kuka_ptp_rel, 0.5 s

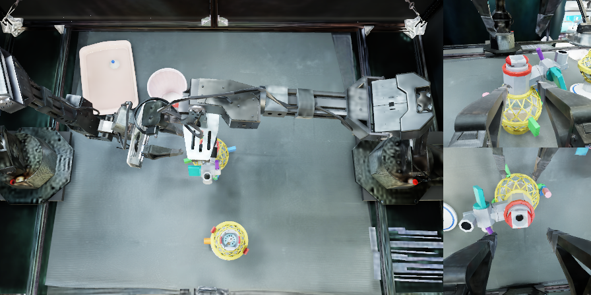R joints -4 26 -30 0 93 2, 23 10 190, 0 -1 -100, 100 -7 0, 56. L joints 21 17 64 32 -85 -8, 28 74 129, -19 -98 4, -98 20 6, 29. Camera -207 -15 934, 27 -1 -96, 0 -100 1

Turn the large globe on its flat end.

R: PTP_REL {A1 0.26, A2 0.20, A3 -0.23, A4 0.12, A5 0.37, A6 -22.75}
R: GRIP(46.0)
L: PTP_REL {A1 7.79, A2 -38.26, A3 1.98, A4 23.32, A5 41.46, A6 -31.87}
L: GRIP(29.6)
